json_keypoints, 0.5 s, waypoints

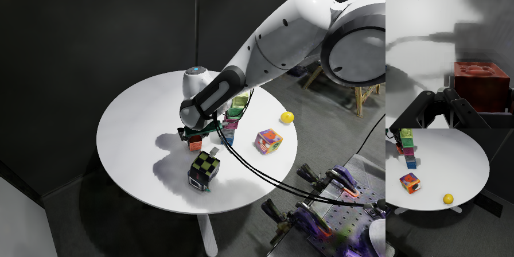R 659 122 34, -2 0 -100, 41 91 -1, 54. Camera 228 486 687, 55 -45 -71, -62 -78 1
{"arm": {"points": [662.1, 122.2, 153.5, 644.2, 88.7, 33.8, 674.3, 156.2, 33.3]}}

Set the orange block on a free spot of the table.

{"arm": {"points": [664.1, 124.4, 152.2, 657.4, 108.4, 32.3, 671.0, 138.9, 32.2]}}
